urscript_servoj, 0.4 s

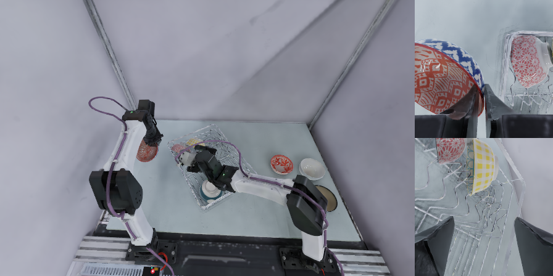R joints 59 116 86 3 27 -44, 375 116 175, 80 44 -40, 56 -32 77, 70. L joints 3 105 104 -64 -10 -30, 407 339 207, 43 18 -89, 56 -82 10, 5. Camera -83 70 830, 65 3 -76, 4 -100 -1
servoj([1.0315, 2.0234, 1.4962, 0.0531, 0.4703, -0.7601]) # right
rq_move(43) # right
servoj([0.0549, 1.8243, 1.8191, -1.1212, -0.1787, -0.5304]) # left
rq_move(240) # left

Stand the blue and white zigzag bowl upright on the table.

servoj([0.9985, 1.9507, 1.7007, -0.6830, 0.1005, -0.1886]) # right
rq_move(0) # right
servoj([0.1435, 1.9172, 1.5766, -0.9563, -0.3404, -0.2009]) # left
rq_move(255) # left
